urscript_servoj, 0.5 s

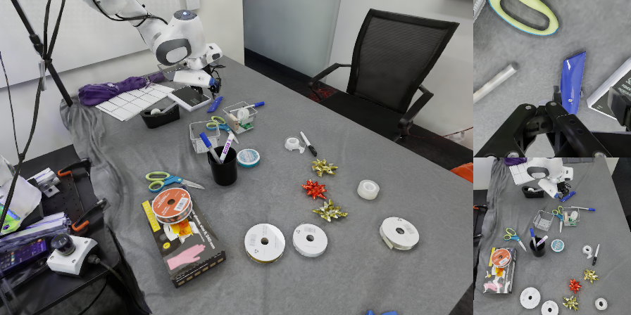R joints 12 43 0 -99 20 156 -43, 708 160 83, 21 19 -96, -58 81 3, 54. Camera 264 -721 618, 40 62 -67, 82 -57 -5
servoj([0.2061, 0.7515, -0.0016, -1.7315, 0.3538, 2.7216, -0.7471])
rq_move(99)

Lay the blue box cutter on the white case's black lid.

servoj([0.1982, 0.8413, 0.0104, -1.6373, 0.3436, 2.7409, -0.7835])
rq_move(98)
